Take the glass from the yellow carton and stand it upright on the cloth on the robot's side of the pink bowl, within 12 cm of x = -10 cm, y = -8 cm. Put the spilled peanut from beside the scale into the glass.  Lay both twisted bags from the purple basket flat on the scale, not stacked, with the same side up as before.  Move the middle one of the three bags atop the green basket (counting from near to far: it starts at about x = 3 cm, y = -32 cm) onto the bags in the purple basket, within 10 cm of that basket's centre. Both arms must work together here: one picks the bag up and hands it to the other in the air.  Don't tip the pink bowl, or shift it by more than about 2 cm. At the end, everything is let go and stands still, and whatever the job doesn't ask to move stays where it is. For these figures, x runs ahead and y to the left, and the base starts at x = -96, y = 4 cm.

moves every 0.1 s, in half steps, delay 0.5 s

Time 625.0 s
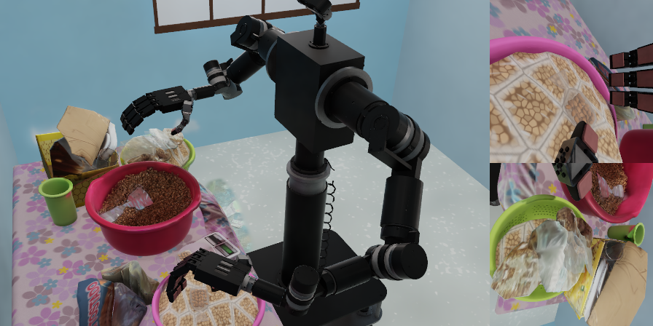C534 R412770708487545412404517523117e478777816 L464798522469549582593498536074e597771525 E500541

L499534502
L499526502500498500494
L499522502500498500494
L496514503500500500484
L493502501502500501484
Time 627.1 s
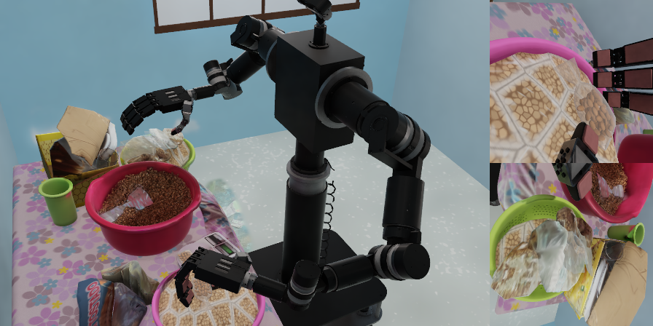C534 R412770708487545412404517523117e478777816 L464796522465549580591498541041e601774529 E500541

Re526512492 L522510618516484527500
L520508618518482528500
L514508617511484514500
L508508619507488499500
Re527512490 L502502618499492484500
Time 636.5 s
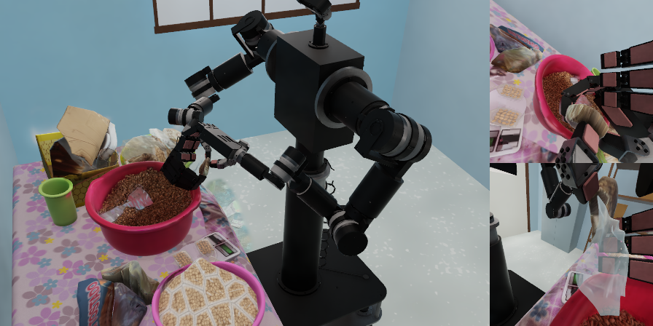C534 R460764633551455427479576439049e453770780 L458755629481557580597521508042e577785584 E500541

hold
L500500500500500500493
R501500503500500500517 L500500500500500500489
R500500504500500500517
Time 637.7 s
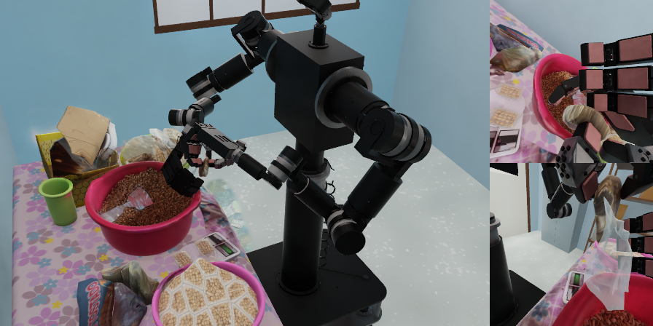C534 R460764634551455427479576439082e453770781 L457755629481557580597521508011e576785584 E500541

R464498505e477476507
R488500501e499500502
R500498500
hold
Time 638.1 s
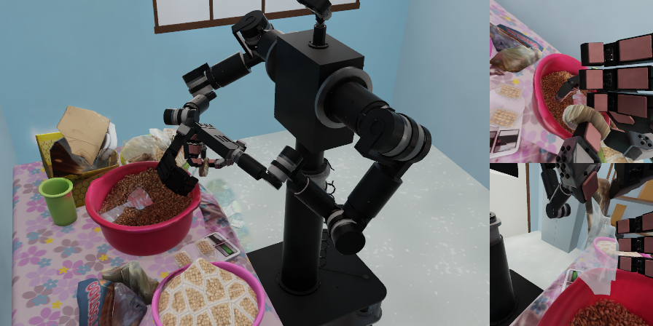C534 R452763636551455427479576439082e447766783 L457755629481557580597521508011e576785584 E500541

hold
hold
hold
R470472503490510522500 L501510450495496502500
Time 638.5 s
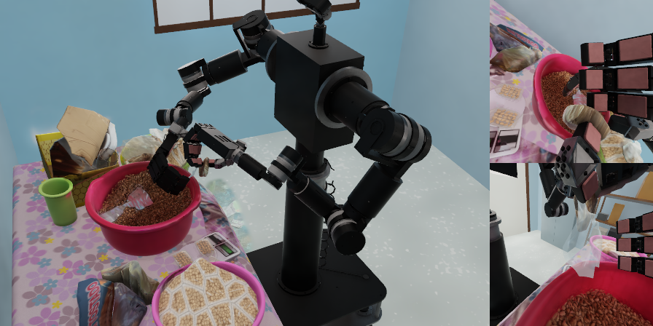C534 R448763636551455427479576439082e443762784 L457755629481557580597521508011e576785583 E500541

R439444507480518543500 L501518399489492504500
R432434508476520546500 L501522381488490503500
R432434508476520546500 L502522384488492503500
R434438509476522546500 L502522384488492503500
R434442509475522548500 L502524384486490502500
R443448509476520546500 L503526385488490503500e534488414
R447454510478520547500 L503526384488492503500e536486413
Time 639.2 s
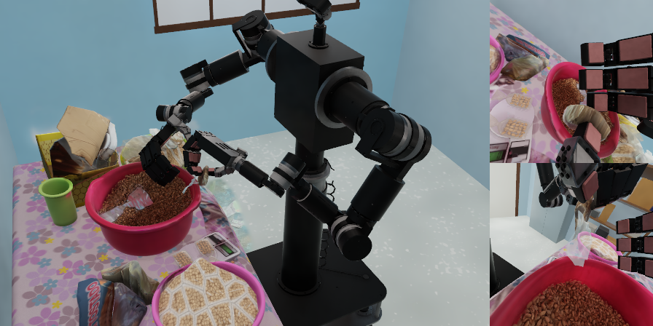C534 R437753637555460426454559434082e446764785 L457758613476562575597523511011e579785573 E500541

R452462513487514551500 L503530384485488504500
R455468516497510554500 L503530384484484506500
R459474521501510558500e476476509 L506536388485482504500
R467482522501510558500e487484509 L508536389483480503500
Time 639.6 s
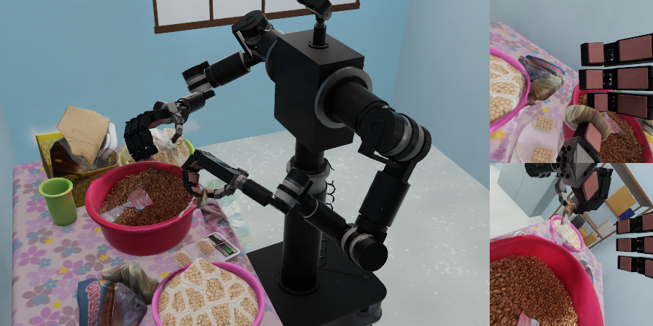C534 R423740639556467424427525436082e447765784 L457762588470568567595527515011e585784558 E500541

R468492527502512556500 L508538389482480505500e542492467
R469502529502510556500 L507538391482482505500e539490468
R459514540513508552500 L509542392482482505500
R451526548523508546500e481472544 L507538391484480506500
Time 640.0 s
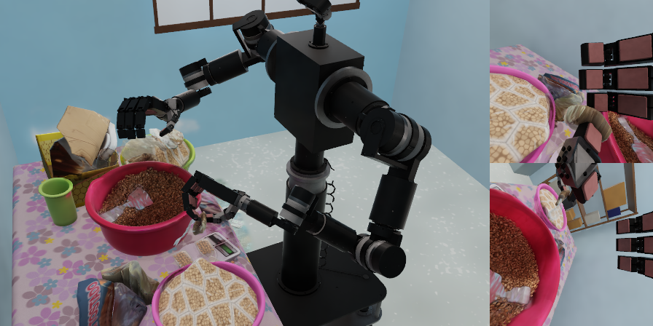C534 R414733642559486421419489442082e443761785 L458769563460574554592533522011e593782546 E500541

R441540561535508539505e481462560 L507548404488482503500
R432554570542508533505 L507556419489486504500
R428558577544508534500 L504556458495492502500
R427564576545508532500 L502554492
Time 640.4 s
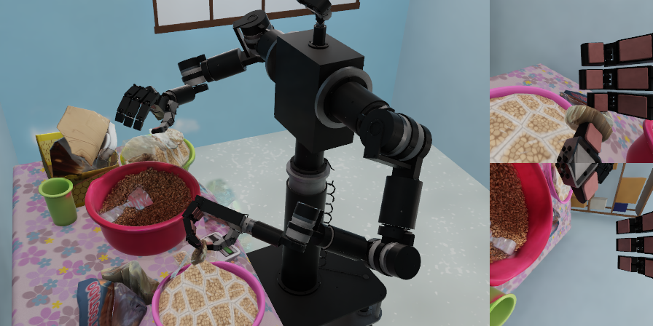C534 R407734649553514417427459446082e439756790 L459777539450578536586542529011e600781541 E500541

R427564576543508531505 L500540500
R427562576543508531505 L500530500e502500501
R427562574543508531505 L505520503500500500517e507500499
R428562572545508532500 L509514504500500500517
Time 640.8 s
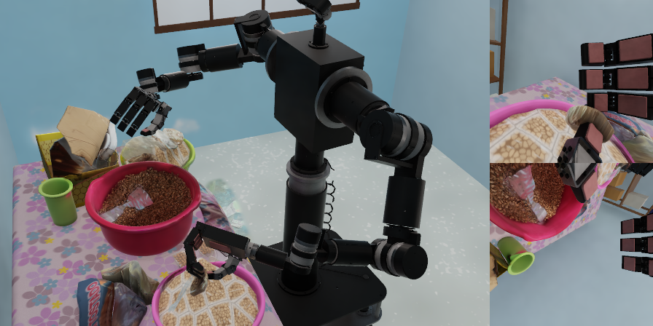C534 R394745663541551424435458437087e434747801 L461788523444580524582547534011e604781541 E500541

R434562575539508525500 L521508508500500500523
R435558578534506518500 L531504510500500500517
R434556584532506508500 L535502510500500500516
R434554584528506502500 L535500510500500500509
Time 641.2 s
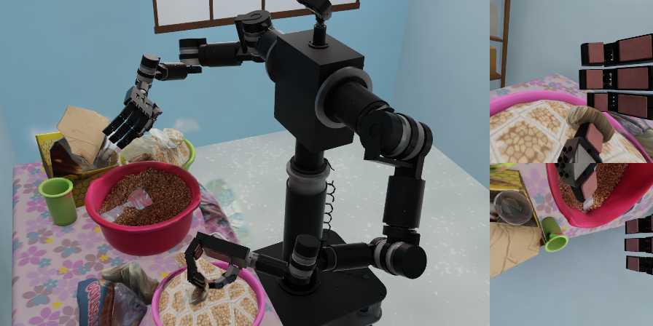C534 R378760679522581445441466427094e433743807 L461795523445580524582546534023e605782543 E500541

R463530547515504501500 L532500511500500500512
R493504510 L532500511500500500509
Re507518486 L520500505
Re508518484 L506502501
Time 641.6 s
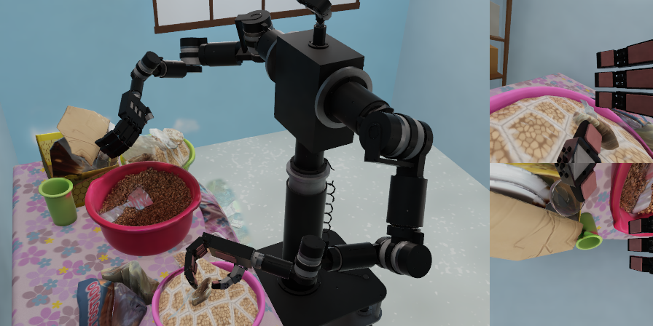C534 R364773697507595469441479422096e433742808 L467796525444580524582547534053e610782544 E500541

R502502496
hold
hold
hold
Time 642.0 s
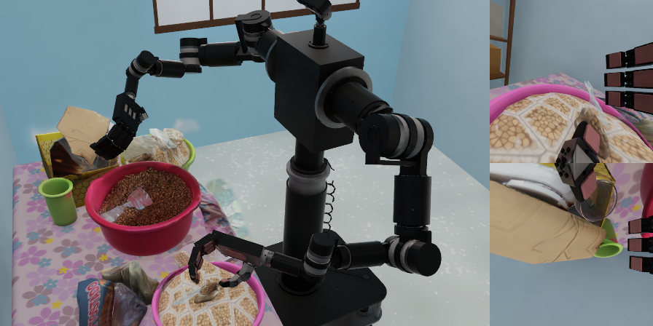C534 R359776703506597476440484422096e433743806 L473796527444580524582547534065e616782545 E500541

hold
hold
hold
hold
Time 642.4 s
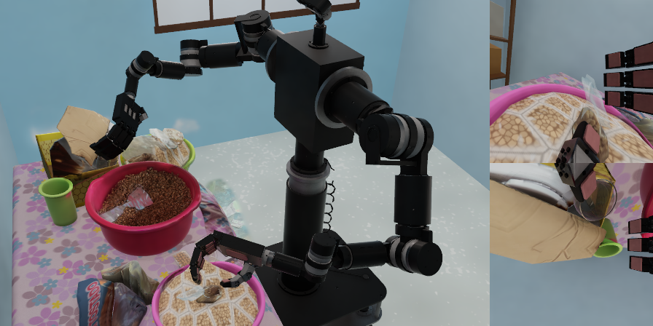C534 R359776702507597475440484422096e434744805 L473796527444580524582547534065e617782546 E500541

R486524502504502495500 L505472503500500500510
R473546505511504492500 L509444504500500500510
R477542502508502493500 L523450517503504495514
R481532502e503518460 L536464532508506488510
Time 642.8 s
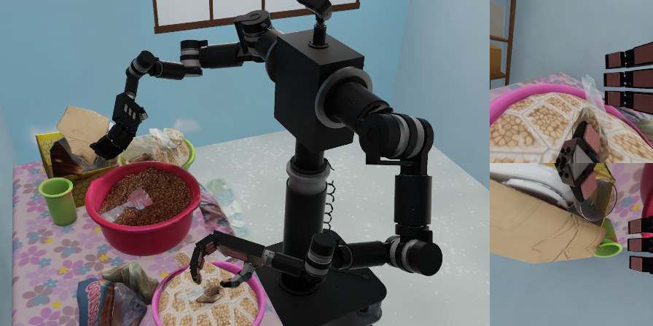C534 R359777702507597475440484422096e433744803 L473796527444579524582547534065e617782544 E500541

R485532504e509526462 L552496555513510477512
R491534500 L563526574517516468509
R490530502500500500492 L567538578521516465512
R491526500500500500492 L569540579521516465509
R495516496500500500484e506512474 L569540579520510467508e521492497
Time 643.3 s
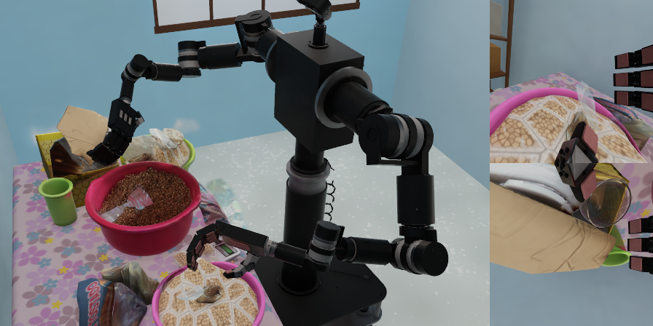C534 R354785704510598480438491422096e433745799 L477786532449581530585540535086e621779540 E500541

R499506493500500500484e506512474 L569542579519502465500e518504513
R503504495501500498486 L568546581516498466505
R501502498500500500484 L566544580518496466500
L570544582518498466505
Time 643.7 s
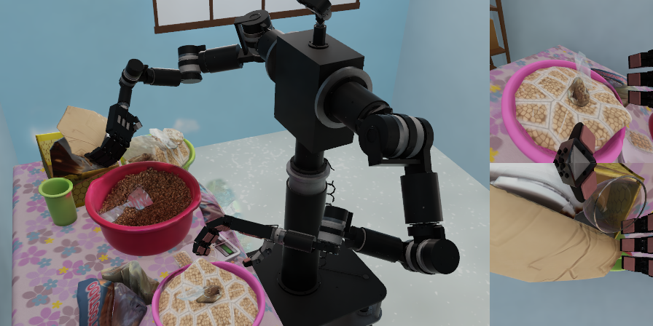C534 R351792705510597480438491422088e434748793 L492794549476584549595511528105e627776537 E500541

L568544581518498466500
R510476498e506508492 L538526547511498481500
R518454495e509510495 L506504510
R522446491
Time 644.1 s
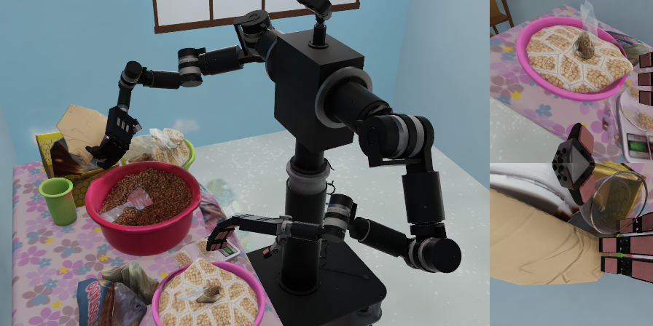C534 R351792703510597480438491422056e434749790 L507804566498579561594481529113e630778541 E500541

R521446492
R519446493
R519446493
R520444494e502500487
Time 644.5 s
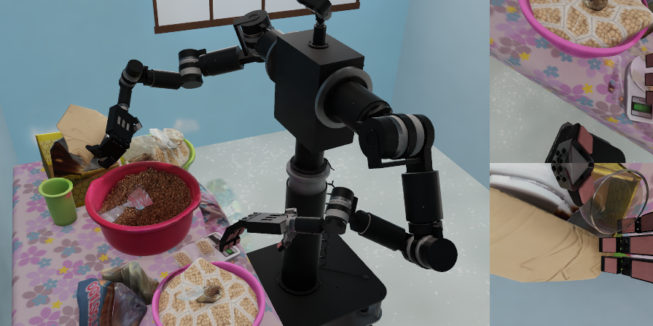C534 R353788702511597480438491422056e435750790 L516809576508573568590465527117e631780548 E500541

R520444494e501502483
R512468493 Le499504511
R501492498 Le499504511
hold
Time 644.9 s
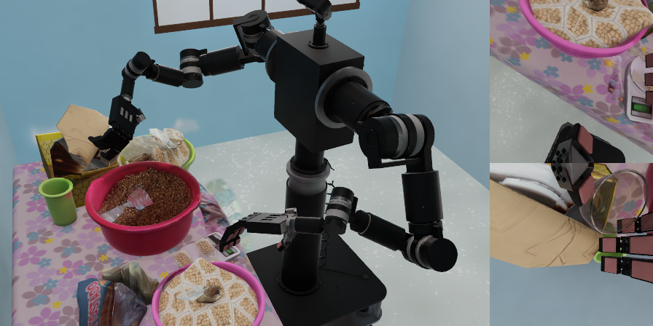C534 R358776701511597480438491422056e435750791 L516809576508573568590465528117e631780548 E500541

hold
hold
hold
hold
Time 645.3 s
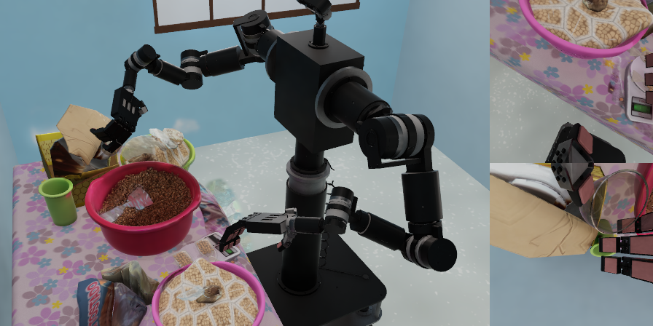C534 R361770700510597480438491422056e435750790 L516809576508573568590465528117e631781548 E500541

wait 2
R551488500498494486500
R599474501497488474500
R610470501495486473500
R612470502495486473500
R612472502496486471500e513516500
R611472499496486471500e516518494
R612478487496484471500
R611486480496484471500
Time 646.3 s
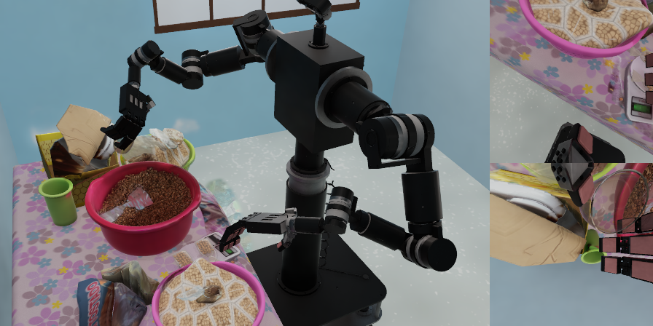C534 R378765700527594479443498418056e436751792 L516809576508573568590465528117e631781549 E500541

R609496465497486483500
R608504454500488496500
R602514442500488500500
R597520435500488500500
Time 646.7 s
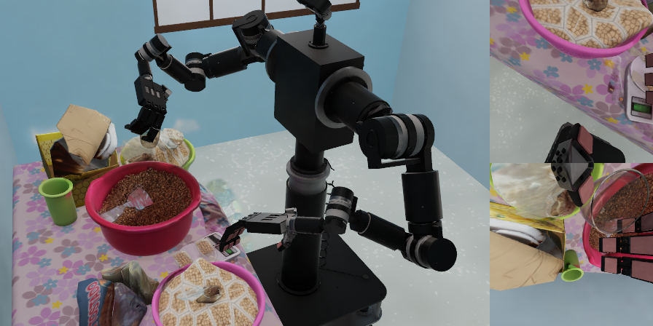C534 R403759699550585481453508412056e439755792 L516809576508573568590465527117e631781549 E500541

R598522433501488498500
R597522431499490497500
R597522431499490497500
R597522431501488498500
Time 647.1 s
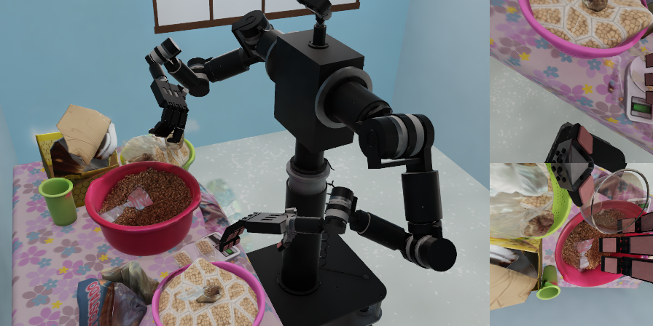C534 R426760690558580485462510408056e444760788 L516809576508573568590465527117e631781549 E500541

R597524431501488498500
R597524431501488498500
R587544433501488498500
R576562437501488498500
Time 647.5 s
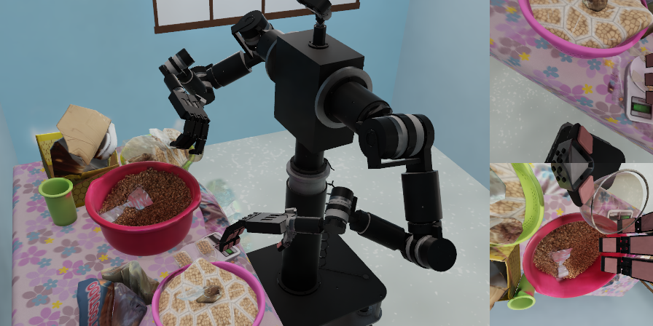C534 R446764675560579490469511405056e449766778 L516809576508573568590465527117e631781549 E500541

R552588451501492498500
R527606466
R508616477e529524518
R499616484e518516517
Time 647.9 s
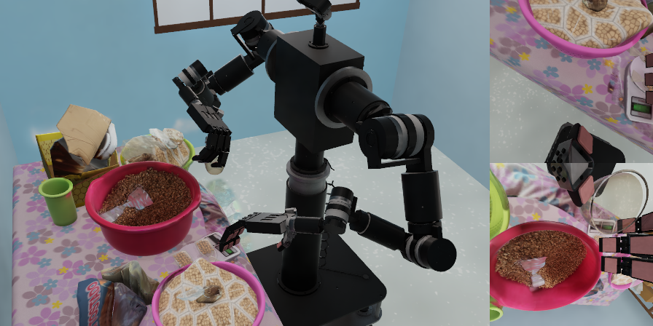C534 R465771660561579495478511403056e456771768 L516809576508573568590465527117e631781549 E500541

R488600492
R487580494
R480564495
R473556496
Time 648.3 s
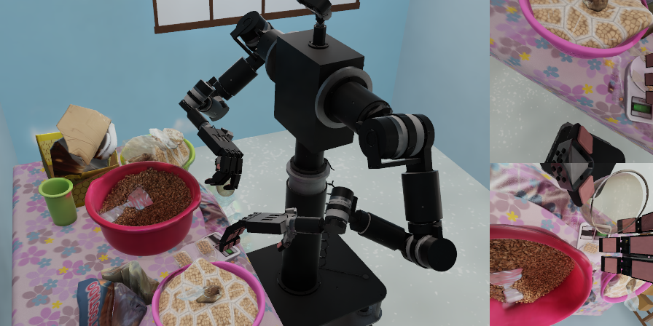C534 R472792651561579497482511402056e464776764 L516809576508573568590465528117e631781549 E500541

R475546497
R478536499
R487528500
R493522501
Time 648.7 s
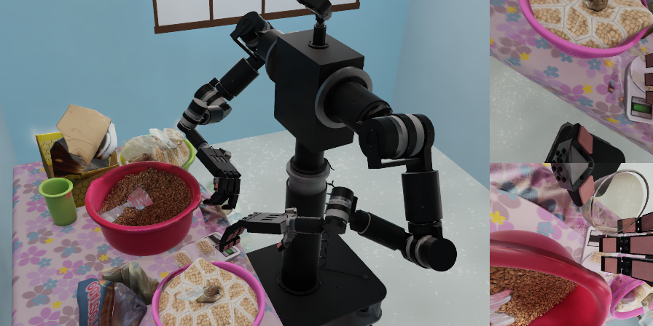C534 R468810650562579497482511402056e466777765 L516809576508573568590465528117e631781549 E500541

R496514500500500500518
R496508503500500500518
R496504503500500500532
R496502505500500500526
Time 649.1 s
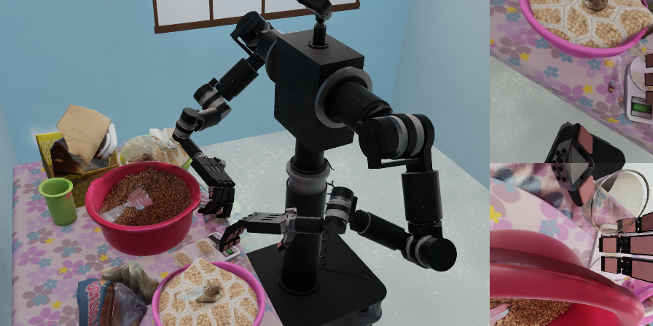C534 R464819649562579497481511402056e466777764 L516809576508573568590465527117e631781549 E500541

R498500504500500500509
hold
R504504502488494521500
R505510503476488542500
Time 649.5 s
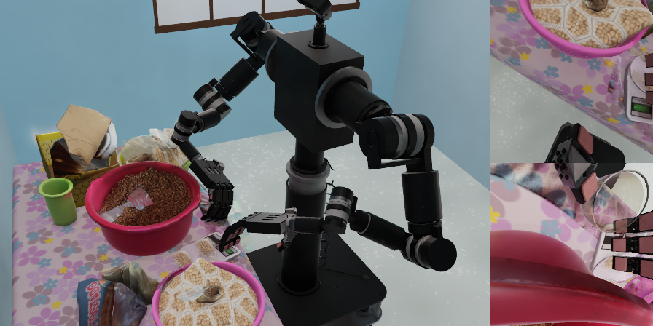C534 R463821649562579497481511402091e466777764 L516809576508573568590465527117e631781549 E500541

R511514505475486548500
R509514504475484548500e519516549
R511514505475484548500e517514548
R510516507475486548500
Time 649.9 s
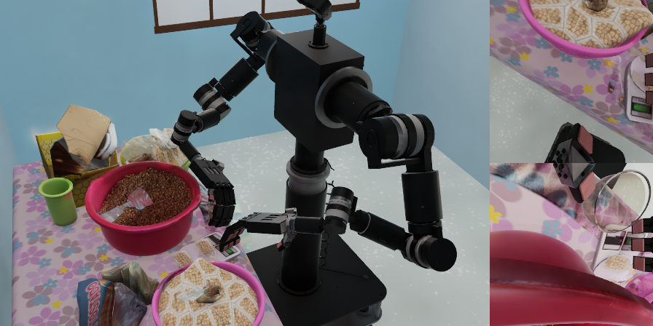C534 R462821649556583495483505402100e467778766 L516809576508573568590465528117e631781549 E500541

R508510506485492526500
R505506504
hold
hold
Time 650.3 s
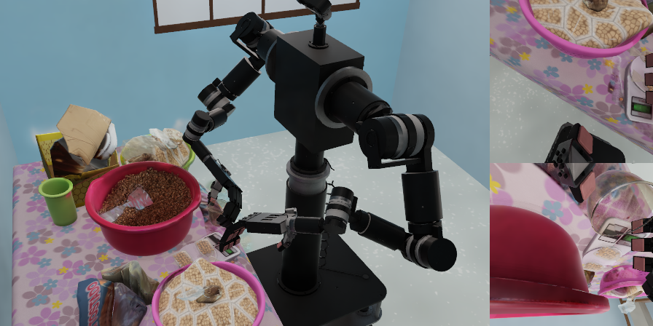C534 R464823649523596481497481402100e471782774 L516809576508573568590465528117e631781549 E500541

hold
hold
R502500501501500498492
R503500499501500498492
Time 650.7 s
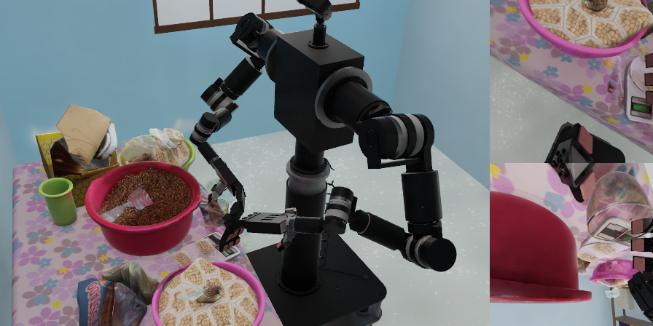C534 R464824650512596475503475403100e474783779 L516809576508573568590465527117e631781549 E500541

R501502498500500500484
R501502498500500500484
R503502499500500500492
R503500499500500500489
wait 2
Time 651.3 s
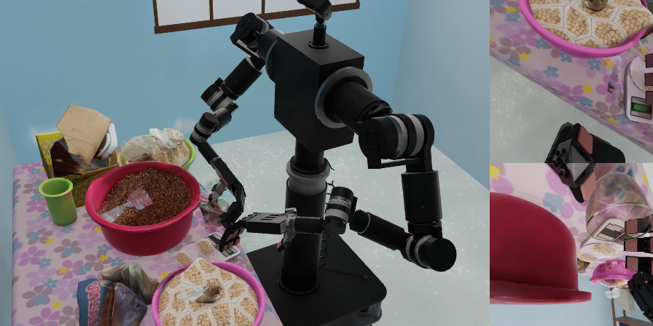C534 R465824650513596475503475403074e474783779 L516809576508573568590465527117e631781549 E500541

R511486501
R520472500
R554482499
R585498498498502499500
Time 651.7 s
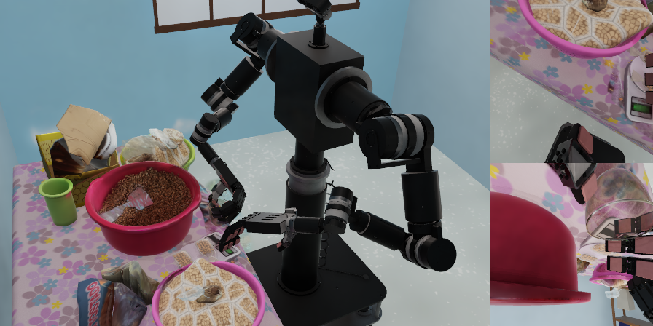C534 R465824650512596475503475403066e474783779 L516809576508573568590465527117e631781549 E500541

R608504496498504499500 Le498504513
R616506493498504499500 Le498506514
R597526459
R572546428
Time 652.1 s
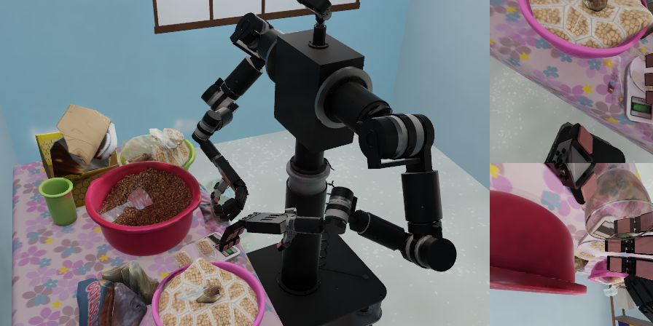C534 R470821650512596475503475403065e478785780 L516809576508573568590465527117e631781549 E500541

R553552410e526498417
R542556405
R538556405
R537556407
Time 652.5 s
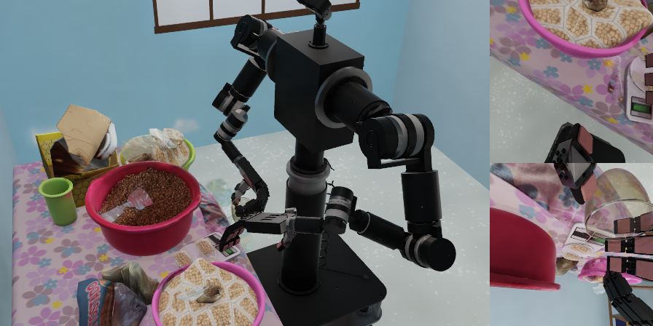C534 R492824646512596474500474404065e490788777 L515809576508573568590465527117e631781550 E500541

R531548420
R525540432e531470415
R505534456e522474433 L489530490500502500500e495504506
R491528472 L476560480500504500500e489504499
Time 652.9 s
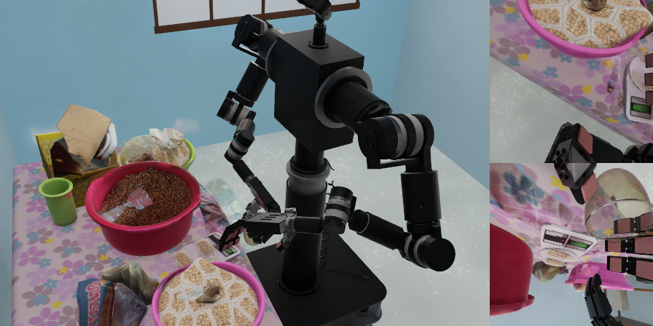C534 R501836626512596474500473404065e497787760 L515809576508573567590465527117e630782550 E500541

R489514486 L473570478503504499500
R497500496 L473570476
L486538487
L498508499
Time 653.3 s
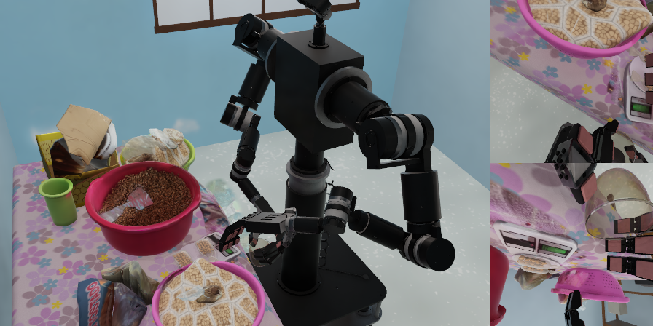C534 R505846612512596474500473404066e500782744 L514812575508574567590466527117e630782550 E500541

hold
hold
R495500497499500502500 L496512498
R486500496498500504500 L492526498
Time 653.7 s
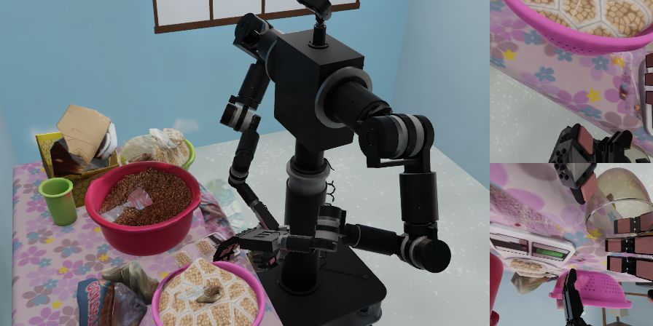C534 R504847611512596474500474404066e500780739 L510824571510573568590465525117e627782549 E500541

R483498494497498505500 L491526500500498500500
R483498494497498505500 L495520502
R491498496 L497516501
L497516501
L502510505
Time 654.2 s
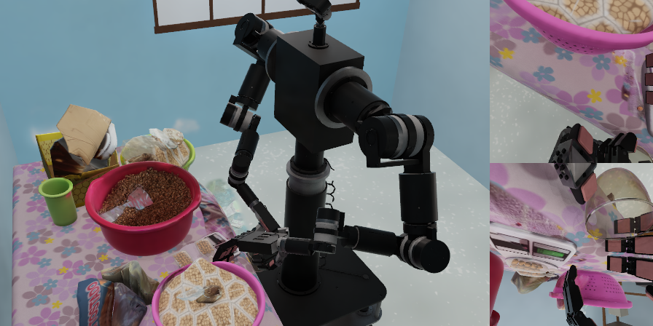C534 R502848610511596473501473404066e500779739 L509827571510573567590465525117e627782550 E500541

L509506509503504499500
L515504511504508497500
L517502510504508495500
L517500510504508495500
